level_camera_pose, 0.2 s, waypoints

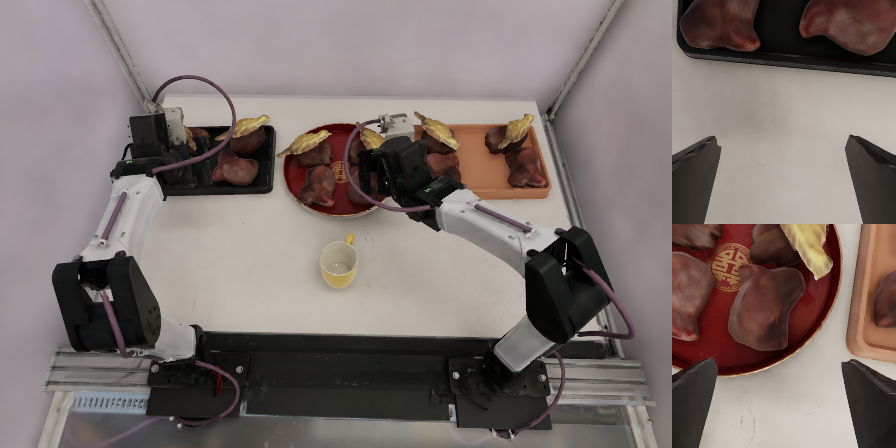R 103 771 568, -16 53 84, 98 -1 19, 86. L -334 771 564, -9 73 68, 99 0 12, 86. Camera 939, -1 87 50, 100 1 0
R526693392484553584598499519086 L417693391491573568599500512086

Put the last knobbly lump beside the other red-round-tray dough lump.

R526690392484550585598500518087 L417693391491572569599500512087
